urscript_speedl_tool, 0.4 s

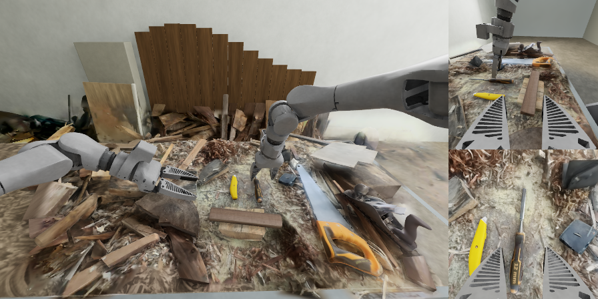R 162 535 590, -3 96 27, 100 1 6, 80. L -104 428 425, 87 49 8, 9 0 -100, 73. Base. Camera 605, 0 55 83, 100 0 0

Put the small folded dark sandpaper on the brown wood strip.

speedl(in_tool([0.027, 0.137, -0.023, 0.28, 0.15, -0.83]), a=5) # right
rq_move(80) # right
speedl(in_tool([0.000, 0.000, 0.000, 0.00, 0.00, 0.00]), a=5) # left
rq_move(97) # left
set_base([0.000, 0.000, 0.000])
